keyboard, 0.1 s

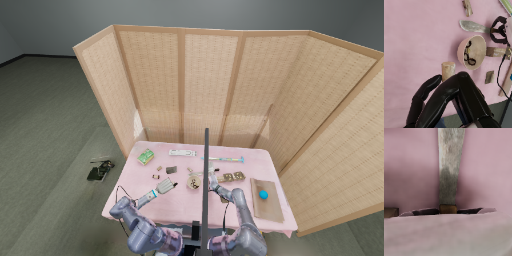R 171 1222 647, -6 100 3, -23 -4 97, 24, tips -8 96 112, -24 119 137, -28 80 91, -40 81 72, -56 80 65. L -117 1104 477, 56 81 17, 78 -58 22, 21, tips 28 95 109, 52 117 129, 42 81 77, 52 80 59, 66 80 48. Camera 1233, 1 72 70, 100 -2 0

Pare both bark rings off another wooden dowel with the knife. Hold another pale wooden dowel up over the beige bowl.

R> z18 thumb -1 -1 2 index 0 3 1 L> x21
